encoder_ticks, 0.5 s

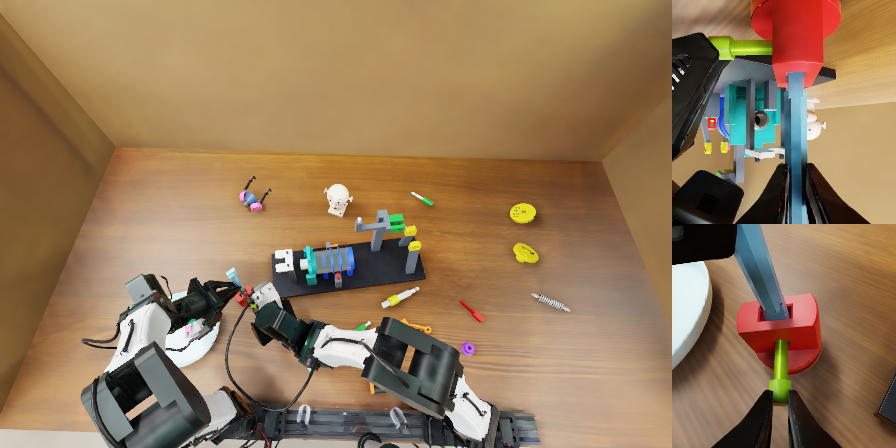R joints 67 124 68 21 11 24, 241 241 35, 47 66 -59, 67 -70 -25, 11. L joints 41 86 40 -38 58 -96, 273 287 104, 59 -62 -52, 72 69 1, 11. Camera 12 40 895, 49 1 -87, 3 -100 0
2807,3464,2818,2288,2168,2321,11,2518,3024,2503,1615,2706,957,11

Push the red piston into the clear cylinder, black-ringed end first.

2803,3475,2839,2280,2164,2321,0,2518,3024,2503,1615,2706,957,0
